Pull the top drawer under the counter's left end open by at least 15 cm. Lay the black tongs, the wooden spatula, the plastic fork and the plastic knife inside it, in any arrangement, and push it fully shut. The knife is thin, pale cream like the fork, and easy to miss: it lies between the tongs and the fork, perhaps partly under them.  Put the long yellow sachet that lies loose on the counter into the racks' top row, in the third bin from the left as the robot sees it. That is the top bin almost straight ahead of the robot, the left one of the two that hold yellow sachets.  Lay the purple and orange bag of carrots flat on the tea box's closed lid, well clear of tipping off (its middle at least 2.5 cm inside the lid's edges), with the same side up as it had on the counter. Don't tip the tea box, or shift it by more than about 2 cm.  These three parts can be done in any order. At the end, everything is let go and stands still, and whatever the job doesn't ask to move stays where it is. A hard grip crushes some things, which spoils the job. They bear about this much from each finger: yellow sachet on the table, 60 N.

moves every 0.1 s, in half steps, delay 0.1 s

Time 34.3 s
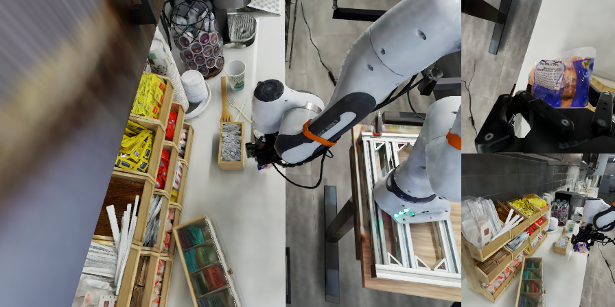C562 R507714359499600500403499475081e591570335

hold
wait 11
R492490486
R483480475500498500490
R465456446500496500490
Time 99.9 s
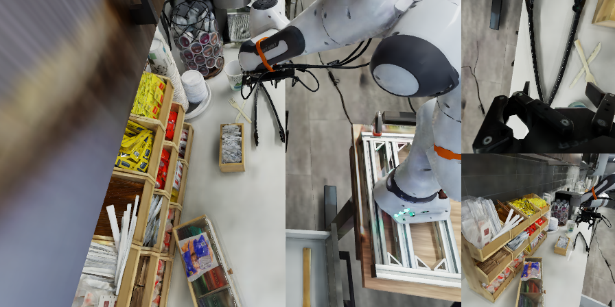C562 R507705426498600500401498488088e570580343

R490516536499496496500
R489514532499496496500
R488512527499496496500
R490510523501496494500
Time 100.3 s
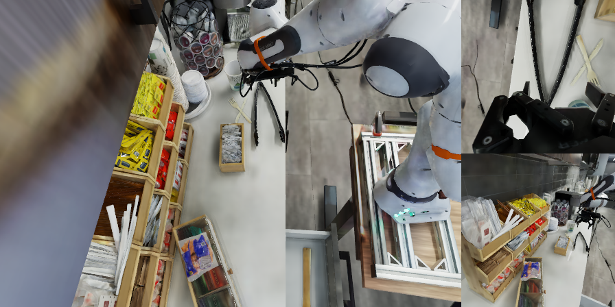C562 R507706429498600500401498488088e568581344

R489510519499496496500
R491508517499496496500
R491508517499496496500
R492508516
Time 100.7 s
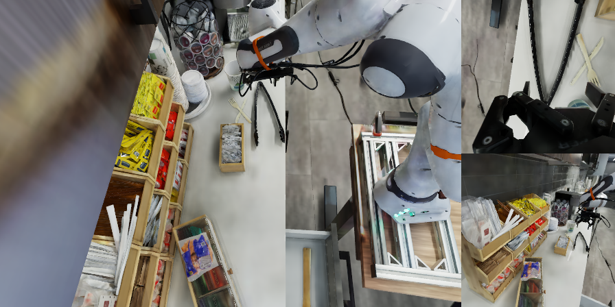C562 R506707429498600500401498487088e567582345

R496506514
R498504507
hold
hold
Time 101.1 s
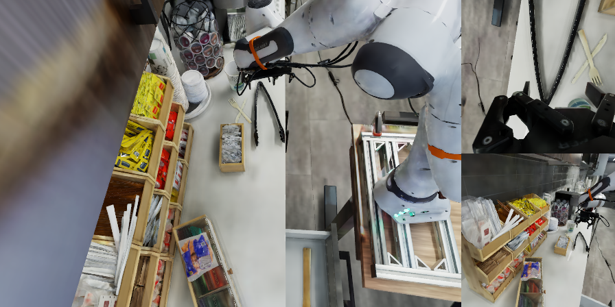C562 R506708432500600500401500486088e565584346

R500496497
R500496497
R502496496
R502496496
R502496496
R502496496
R502496496
R502496496
R502498496
R502498496
R502500496
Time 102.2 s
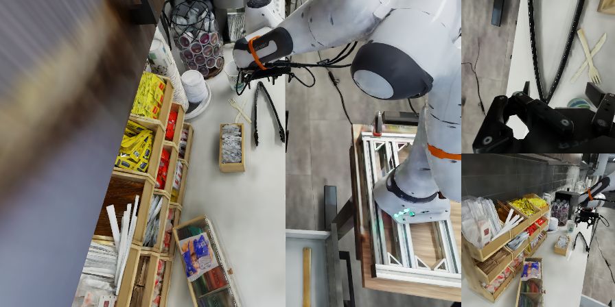C562 R505707432500600500401500486088e565584346

R503500498
R503502498
R503502498
hold
hold
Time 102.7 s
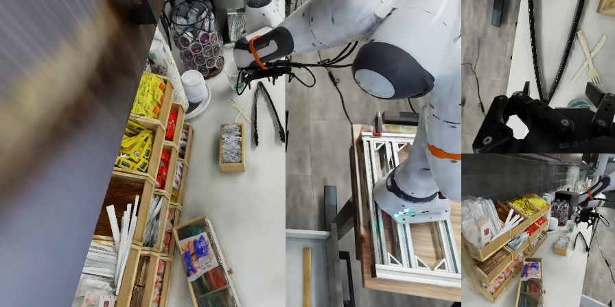C562 R505707431500600499401500486088e565583346

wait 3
R501522504502502499500
R502544509502506499500
R503572513502508499500
R501596520504508499500
R500610526504506499500
